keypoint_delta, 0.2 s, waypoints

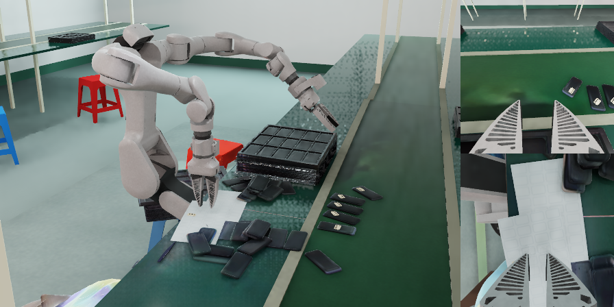R -81 754 1577, 3 100 3, 94 -2 -35, 33. L 417 606 1983, 65 70 -28, -39 0 -92, 60. Camera 799, 0 34 94, 100 0 0

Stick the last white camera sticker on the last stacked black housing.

R486504501492499497502500497 L500500500499500496502500504
